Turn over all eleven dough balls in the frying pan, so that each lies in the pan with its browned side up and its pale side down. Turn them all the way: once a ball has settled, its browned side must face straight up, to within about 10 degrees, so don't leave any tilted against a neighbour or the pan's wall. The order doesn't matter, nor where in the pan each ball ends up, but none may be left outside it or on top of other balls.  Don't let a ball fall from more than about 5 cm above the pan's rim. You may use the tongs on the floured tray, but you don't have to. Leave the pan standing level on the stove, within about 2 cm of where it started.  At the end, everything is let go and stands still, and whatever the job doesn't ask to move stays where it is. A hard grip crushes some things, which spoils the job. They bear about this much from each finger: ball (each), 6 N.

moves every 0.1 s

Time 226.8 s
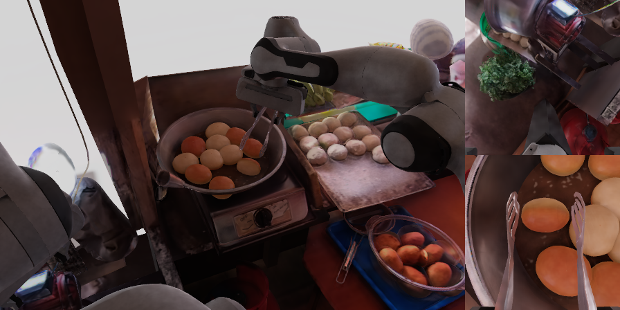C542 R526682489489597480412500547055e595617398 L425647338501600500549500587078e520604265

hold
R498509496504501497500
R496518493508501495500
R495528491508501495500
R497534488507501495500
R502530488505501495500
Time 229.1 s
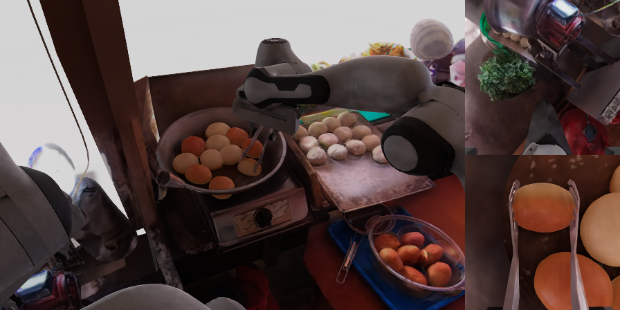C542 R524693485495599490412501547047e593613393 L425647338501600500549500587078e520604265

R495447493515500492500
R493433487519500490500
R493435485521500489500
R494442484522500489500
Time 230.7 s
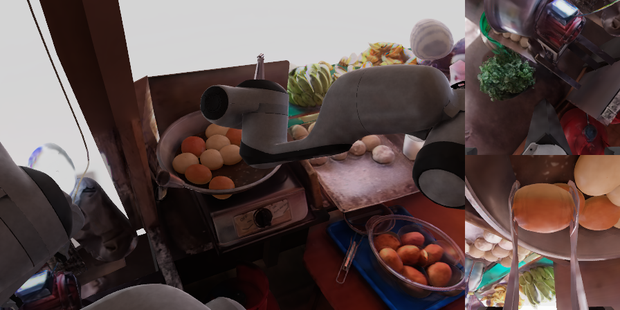C542 R519667472537561571411500546047e589598365 L425647338501600500549500587078e520604265

R495527490516502491500
R493532491517502490500
R491533492519502489500
R492524495516502491500e475521499
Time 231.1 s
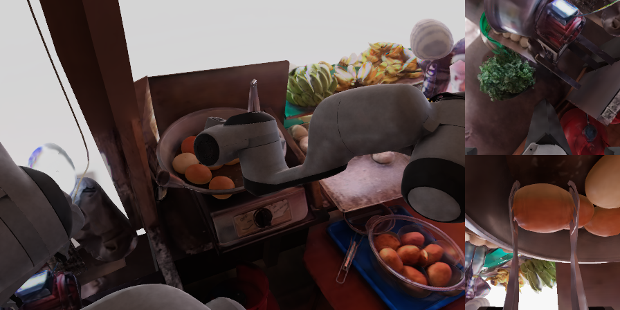C542 R518675467541547578411500546047e584600363 L425647338501600500549500587078e520604265

R490524494516502491500e473524499
R490523494517502490500
R491518495515502492500
R490516496513502493500
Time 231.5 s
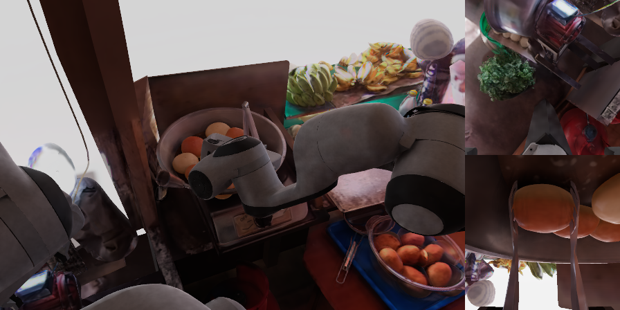C542 R517683464544532584411501546047e578605361 L425647338501600500549500587078e520604265

R491509499509502495514
R493502503507502497511
R494499506505502498500
R496499507504502498495
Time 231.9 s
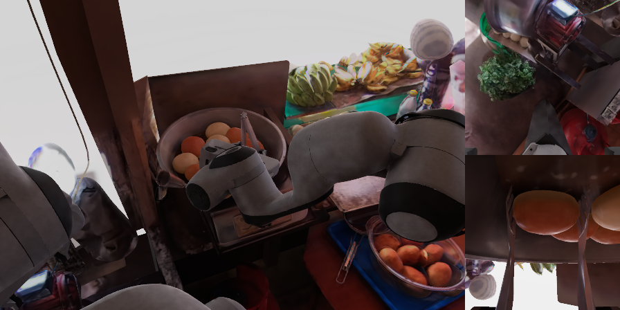C542 R516685462545526586411501546058e575607360 L425647338501600500549500587078e520604265

R495499507504502498500
R494500506503502498500
R494501505503502499500
R494502504
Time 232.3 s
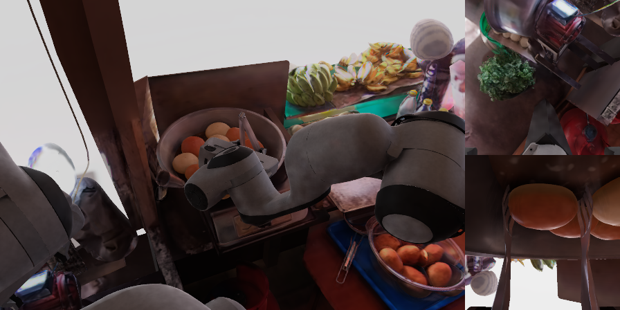C542 R515685464546524586412501547059e574609361 L425647338501600500549500587078e520604265

R496502502
hold
hold
R503483503494500503500
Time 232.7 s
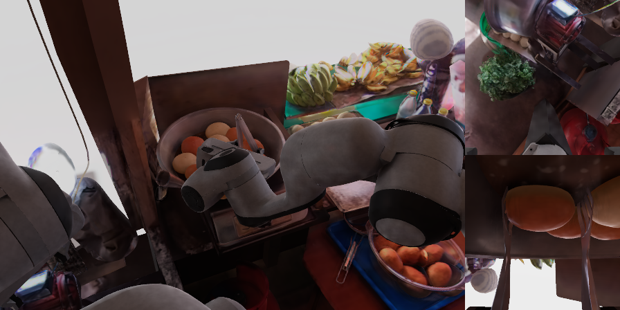C542 R514685464546522586412500548059e573610361 L425647338501600500549500587078e520604265

R506467506490500506500
R509453511483501509500
R512443513477501512500
R512446515474504514500
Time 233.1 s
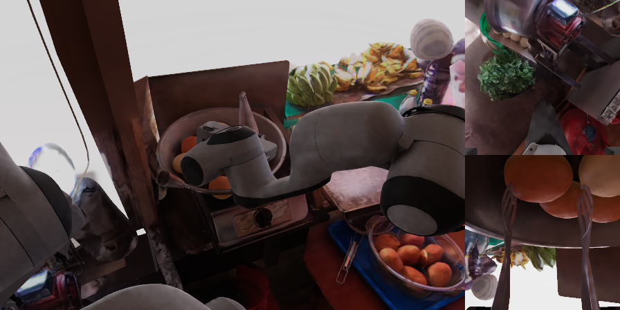C542 R515673468547534581414499550059e578606362 L425647338501600500549500587078e520604265

R511453514475506514500
R506472512477510514500
R501489511480514513500
R499500509482517511500
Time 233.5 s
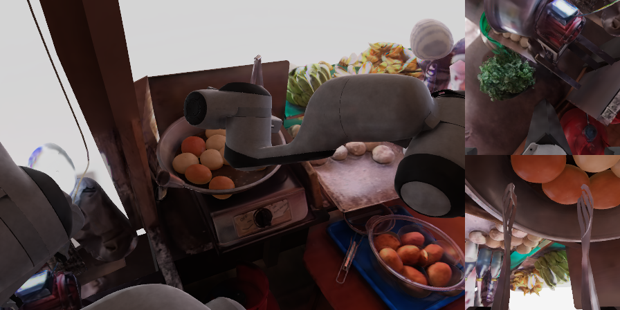C542 R518663473550556566421498561059e583602366 L425647338501600500549500587078e520604265

R497505510483518511500
R496507512484518511500
R496506514485518512500
R498505513486518513500
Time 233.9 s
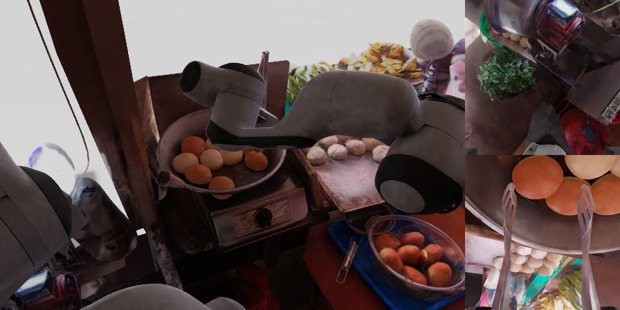C542 R519664475555569547436499577059e580609373 L425647338501600500549500587078e520604265

R499503512487518515500
R500502510487518516500
R501501509488519517500
R501502507490520518500
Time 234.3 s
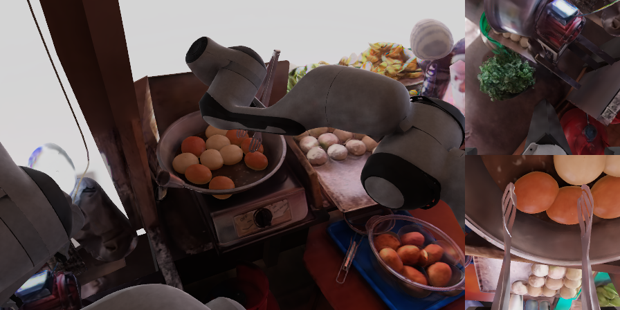C542 R520666478552581528452500588059e579615380 L425647338501600500549500587078e520604265

R501502505491520518500
R502503503493520519500
R502503500493521519500
R503503498494521519500
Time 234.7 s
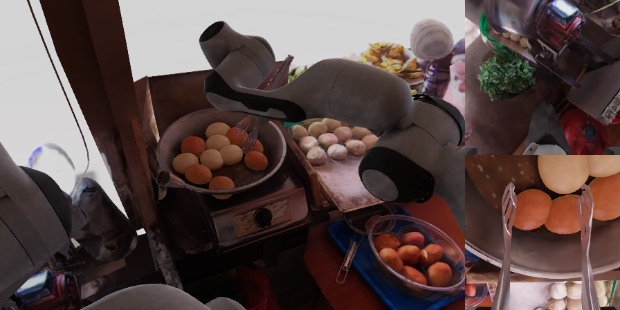C542 R522668479542590513472499596059e581617385 L425647338501600500549500587078e520604265

R503502496494521520500
R503502493496521520500
R503501491497520521500
R504501487498520522500
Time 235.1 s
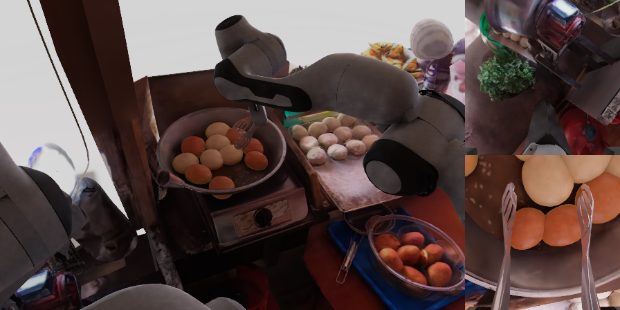C542 R522672480529596504493498600059e584615386 L425647338501600500549500587078e520604265

R505500482498521522500
R505502479499521522500
R506503476500521522500
R505507476500519521500
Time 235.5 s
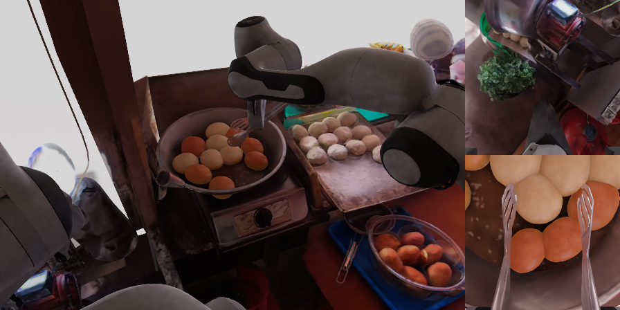C542 R521675478511599501514497599059e589608384 L425647338501600500549500587078e520604265

R506509475500516519500
R506508477501513516500
R506504480500509513500
R505502482500506511500
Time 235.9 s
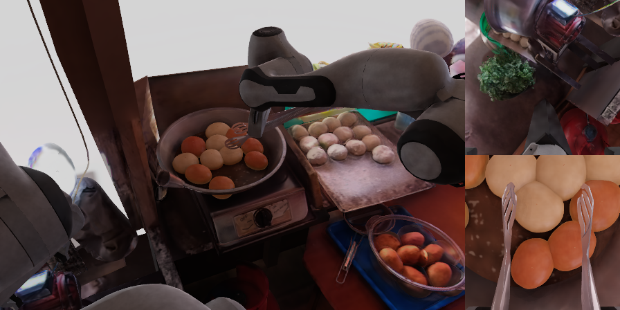C542 R522679475499600502526498596059e593602380 L425647338501600500549500587078e520604265

R504500484500505511500
R504500486501504511500
R504500487501504510500
R504501487501503510500
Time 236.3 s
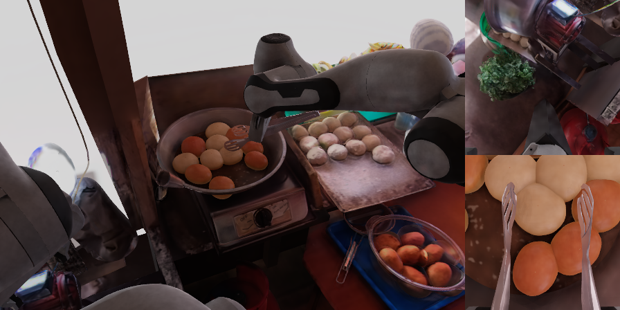C542 R522682474494600504529498596059e595600379 L425647338501600500549500587078e520604265

R504498487501503509500
R504495488500502508500
R504492489500501506500
R503490490499501506500
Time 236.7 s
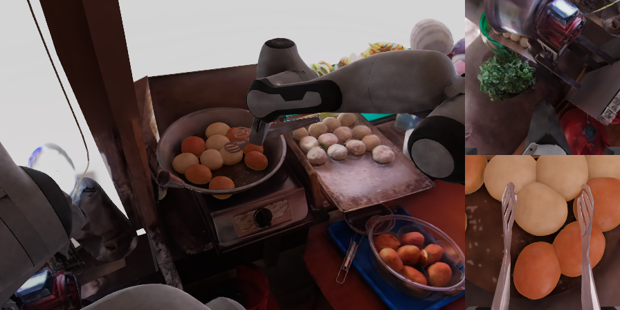C542 R523684474491599505531498595059e596599378 L425647338501600500549500587078e520604265

R502490491499501505500
R502491491499501505500
R503492492500500504500
R504495493
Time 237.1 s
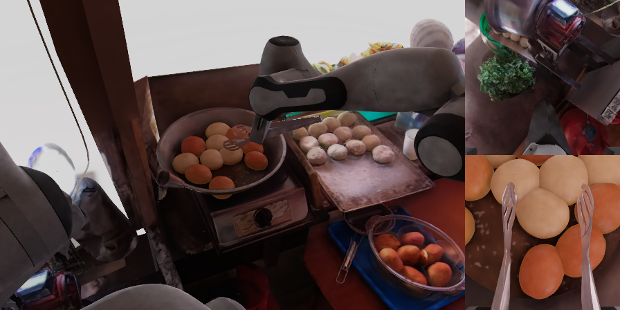C542 R522681472487599505532499595059e597598377 L425647338501600500549500587078e520604265

R504499495
R502502497
R500503500
R499503502
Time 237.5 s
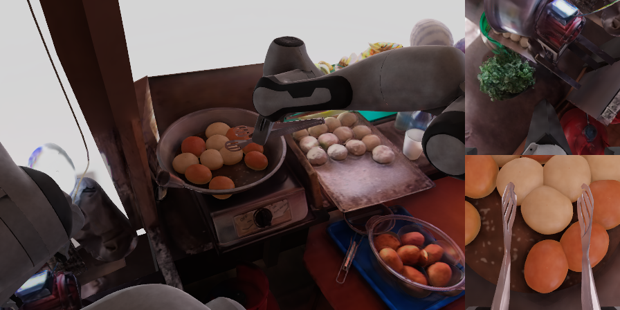C542 R524681470486599505532500595059e599596376 L425647338501600500549500587078e520604265

R498502503
R498501503
R498501503
R498501503
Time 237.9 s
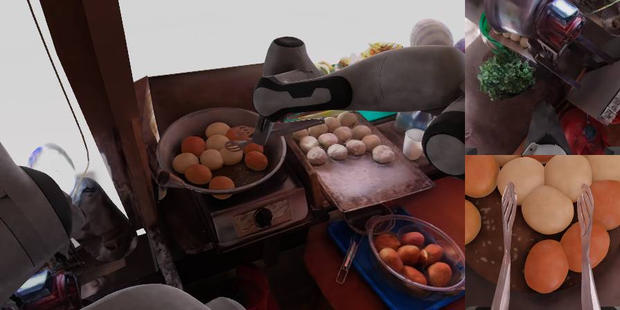C542 R524681470486599505531500595059e599596376 L425647338501600500549500587078e520604265

R498501503
R498501503
R498501503
R498501503
R498501503
R498500503
R499500502
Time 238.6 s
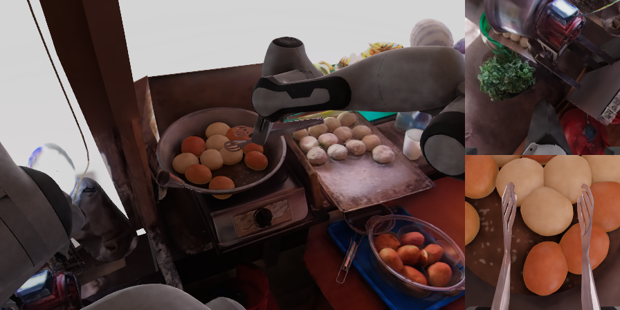C542 R523681471486599505531500595059e598597376 L425647338501600500549500587078e520604265

hold
hold
hold
hold
R504497504498495497500
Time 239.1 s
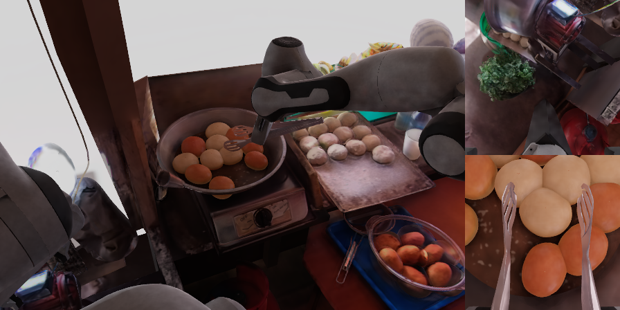C542 R523681471487599505531499595059e598597377 L425647338501600500549500587078e520604265

R506494507497490494500
R508497511497486491500
R507500514498485489500
R503511512499489491500
